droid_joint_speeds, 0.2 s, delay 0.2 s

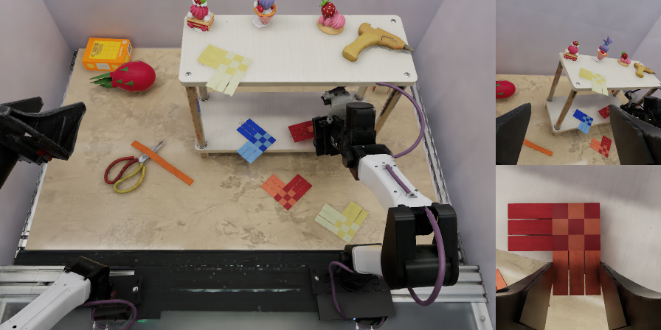R joints 0 74 39 -5 -11 -9, 347 -277 111, 75 18 -64, 24 -97 0, 52. L joints -24 43 91 -42 -3 -19, 176 222 521, 93 -36 9, -37 -86 34, 86. Camera -159 -32 956, 46 -4 -89, -6 -100 1

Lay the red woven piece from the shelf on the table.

[0.13, -0.70, -0.42, -0.05, 0.54, 0.60, 0.52, 0.00, 0.00, 0.00, 0.00, 0.00, 0.00, 0.00]
